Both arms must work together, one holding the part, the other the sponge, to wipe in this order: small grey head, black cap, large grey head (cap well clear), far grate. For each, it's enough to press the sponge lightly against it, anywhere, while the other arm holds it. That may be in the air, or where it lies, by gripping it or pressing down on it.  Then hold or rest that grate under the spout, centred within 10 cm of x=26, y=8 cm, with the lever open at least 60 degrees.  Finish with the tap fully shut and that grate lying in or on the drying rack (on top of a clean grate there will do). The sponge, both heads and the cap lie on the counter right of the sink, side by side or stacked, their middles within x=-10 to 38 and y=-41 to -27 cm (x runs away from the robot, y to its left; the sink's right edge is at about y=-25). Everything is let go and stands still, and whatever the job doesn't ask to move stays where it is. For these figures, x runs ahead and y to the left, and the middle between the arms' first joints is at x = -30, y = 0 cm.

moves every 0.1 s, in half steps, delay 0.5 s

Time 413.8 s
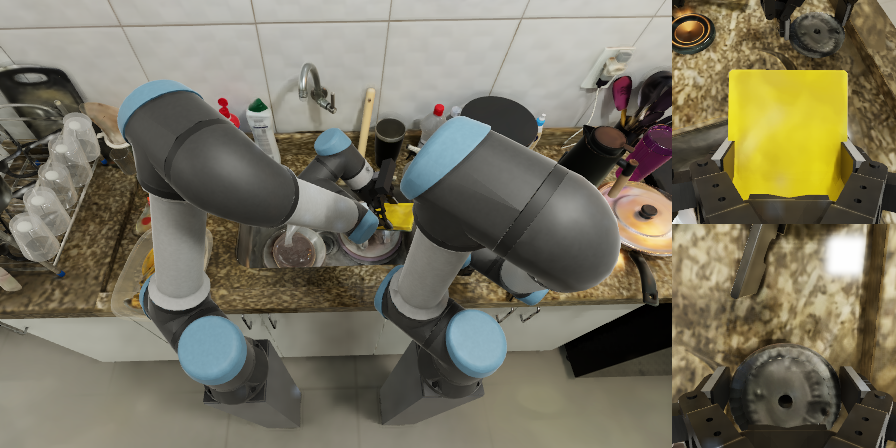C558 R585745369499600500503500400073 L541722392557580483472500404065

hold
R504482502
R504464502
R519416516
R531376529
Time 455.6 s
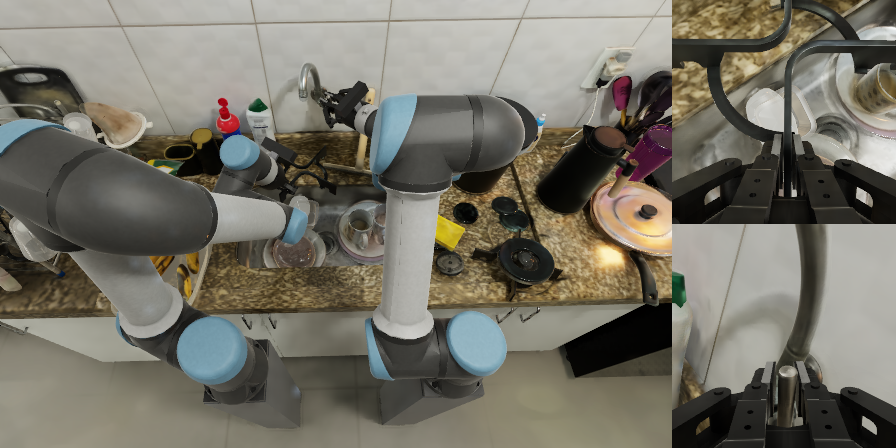C558 R493683465439524576563456564014 L467721415524591535583500445005

R489528487558502439500
R493524489547500450500
R495520491536500461500
R496514496525500474500
R498508498513500485500
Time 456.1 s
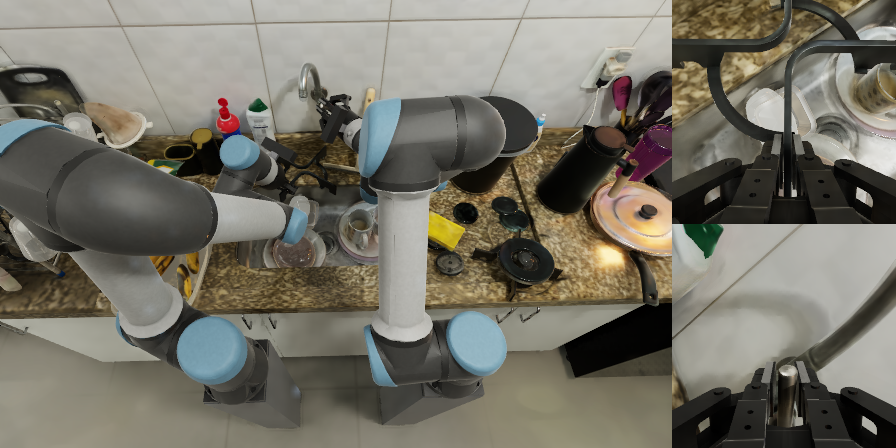C558 R491686463446516583542420543014 L467721415524591535583500445005

R498504498507500493500
hold
hold
hold
hold
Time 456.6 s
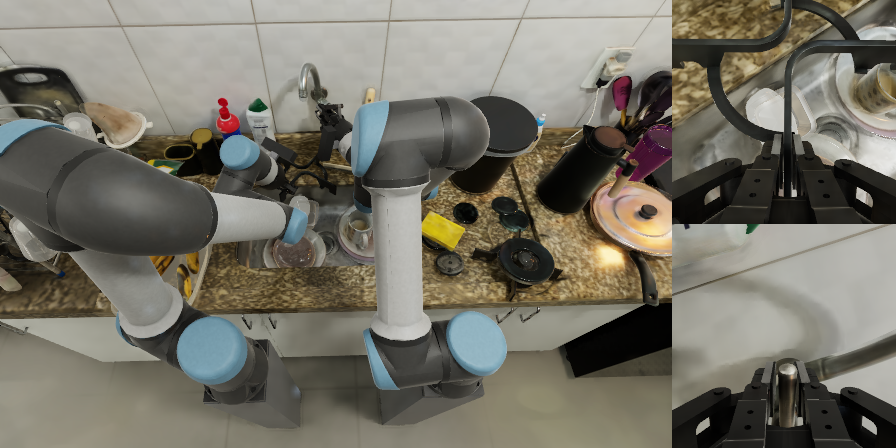C558 R490689461450509586519404521014 L467721415524591535583500445005

R500498500493500505500
R502496502487500513500
R504488504471500529500
R507480507458500544500
R511472509444500557500
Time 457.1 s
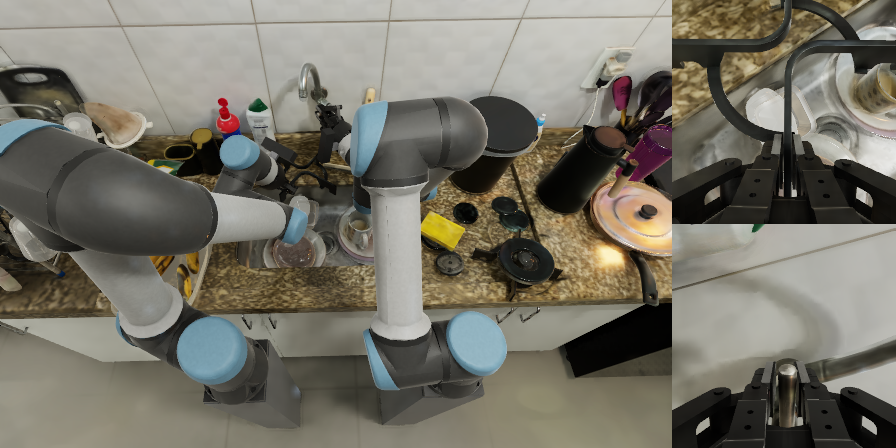C558 R489689461450508586518404520014 L467721415524591535583500445005

R515468512435500566500
R517468514431500572500
R521468516429500573500
R523470516426502575500
R524472520426502575500
R528474521426502575500
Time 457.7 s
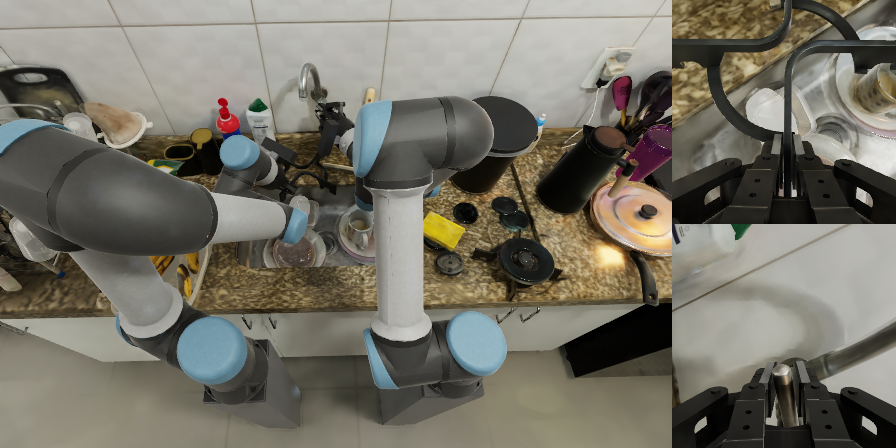C558 R490688462448514584532412535014 L467721415524591535583500445005

R528478523429502573500
R526480521437502564500
R524482520446500557500
R521486516455500548500
R519486516462500541500
